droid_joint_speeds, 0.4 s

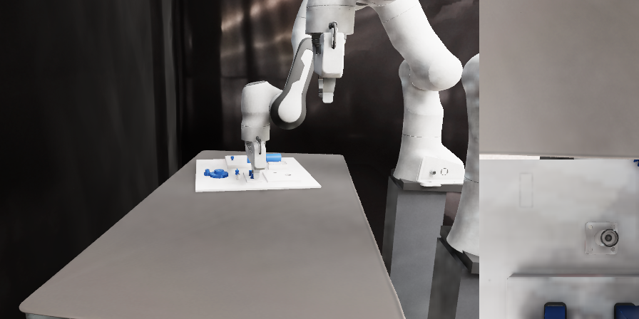R joints 8 30 1 -131 0 161 40, 511 -171 31, -1 1 -100, 25 -97 -1, 19. L joints 1 -38 0 -159 -1 121 45, 331 255 315, 1 -2 -100, 3 -100 2, 78. Camera 381 1052 374, 14 -96 -23, -99 -15 0

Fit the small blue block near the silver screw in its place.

[0.00, 0.00, 0.00, 0.00, 0.00, 0.00, 0.00, 0.75, 0.00, 0.00, 0.00, 0.00, 0.00, 0.00, 0.00, 0.00]
